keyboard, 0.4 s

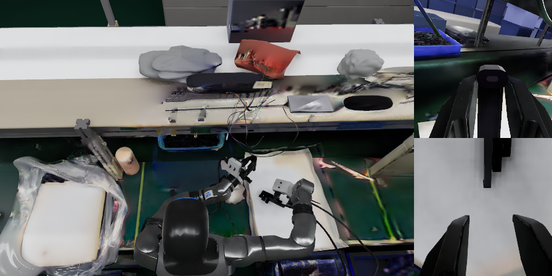R 344 993 298, 0 100 1, 49 0 87, 32. L 186 880 427, 69 -6 72, 67 -29 -68, 20. Camera 1101, 1 86 51, 100 -1 0

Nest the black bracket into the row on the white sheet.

L> d2 f16 s4 k10 q3 l1 x20
